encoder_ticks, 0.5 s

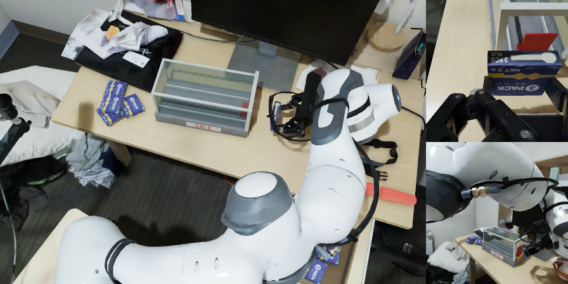R joints -62 73 54 -70 -13 101 62, 630 -181 144, -5 72 -70, 99 12 5, 65. Camera 49 -212 1122, 39 17 -90, 40 -92 0
1340,2875,2664,1256,1906,3200,2749,65

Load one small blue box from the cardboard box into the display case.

1462,3022,2659,1518,1958,3119,2795,65
